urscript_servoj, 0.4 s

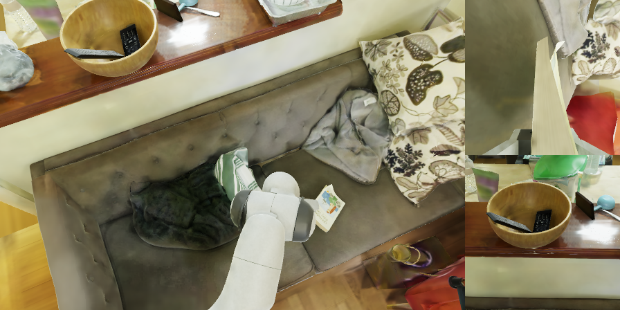R joints -8 82 -9 -89 -107 130 129, 498 -277 209, 20 -86 -47, 9 -46 88, 18. Camera 115 19 1526, 42 5 -91, 13 -99 0
servoj([-0.1398, 1.4259, -0.1616, -1.5489, -1.8741, 2.2698, 2.2483])
rq_move(197)

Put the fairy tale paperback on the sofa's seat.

servoj([-0.1458, 1.4688, -0.1495, -1.5079, -1.8479, 2.2577, 2.2499])
rq_move(255)
